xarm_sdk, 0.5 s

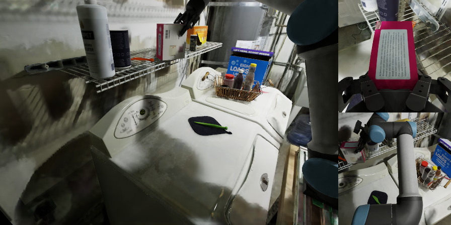R 734 -26 430, 26 58 -77, 91 -42 0, 58. Camera 275 679 498, 48 -71 -51, -81 -59 5
arm.set_servo_cartesian([734.3, -26.4, 429.9, -179.7, -39.9, 65.2])
arm.set_gripper_position(583)

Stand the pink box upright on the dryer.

arm.set_servo_cartesian([727.9, -26.9, 442.4, -180.1, -39.9, 65.4])
arm.set_gripper_position(180)
